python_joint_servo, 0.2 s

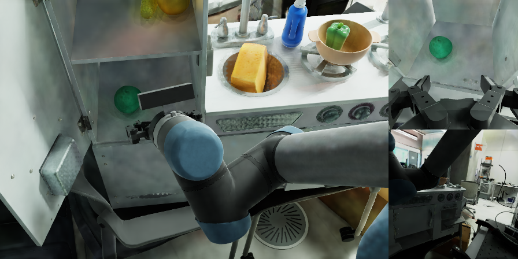R joints -168 -47 98 -189 -104 14, 747 241 99, 76 -8 -64, -13 -99 -2, 79. Camera 248 402 725, 56 -27 -78, -43 -90 0
arm.servo_j([-2.924, -0.823, 1.711, -3.307, -1.819, 0.243])
arm.gripper.move(0.079)

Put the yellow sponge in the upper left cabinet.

arm.servo_j([-3.013, -1.066, 1.897, -3.106, -1.794, 0.304])
